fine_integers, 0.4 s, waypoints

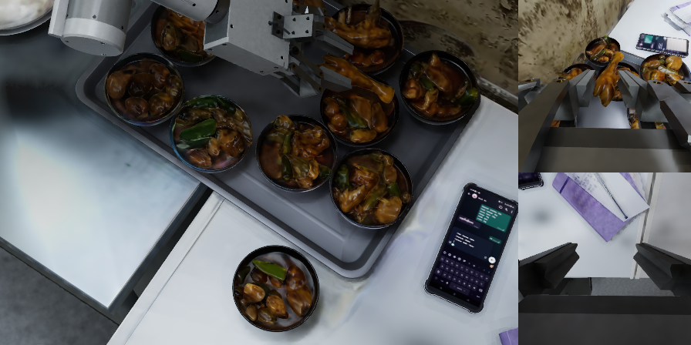R 406 -474 178, 3 1 -100, 0 -100 -1, 74. L 690 14 131, 40 -58 -71, -87 -48 -11, 33. Camera 236 -162 1043, 29 19 -94, 55 -84 0
40563,-47369,17791,-31297,-53,-448,7420,69035,1370,13128,22498,-14030,10103,3283

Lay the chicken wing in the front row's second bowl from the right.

40540,-47372,17762,-31306,-53,-435,7420,59787,3440,13830,25300,-10699,11236,2874
